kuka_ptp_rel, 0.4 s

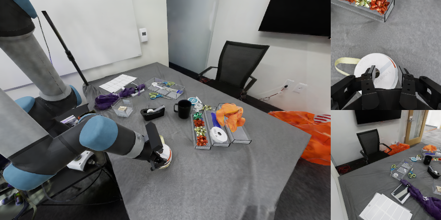R joints -252 -65 120 -162 -64 -51, 403 -456 87, 49 -10 -86, -28 -96 -5, 42. Camera 311 -657 537, 40 62 -67, 81 -58 -6

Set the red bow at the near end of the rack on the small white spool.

PTP_REL {A1 -0.12, A2 -1.56, A3 -0.09, A4 1.73, A5 0.10, A6 -0.19}
